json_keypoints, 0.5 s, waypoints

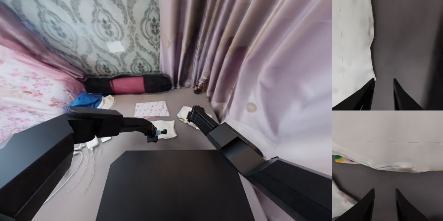R 529 -173 83, -1 0 -100, -39 -92 0, 31. L 408 110 50, -17 -19 -97, -98 -7 18, 29. Base. Camera 221 24 757, 53 1 -85, -1 -100 -1
{"right": {"points": [530.6, -173.2, 202.8, 539.3, -149.3, 82.8, 519.1, -196.1, 82.8]}, "left": {"points": [427.5, 132.8, 166.0, 383.8, 108.4, 54.3, 431.4, 111.6, 45.5]}, "base": [0.0, 0.0, 0.000]}

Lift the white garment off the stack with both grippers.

{"right": {"points": [530.6, -173.1, 202.9, 539.7, -148.4, 82.9, 518.9, -196.7, 82.9]}, "left": {"points": [435.9, 135.7, 164.1, 400.0, 111.3, 49.6, 449.2, 114.5, 44.2]}}
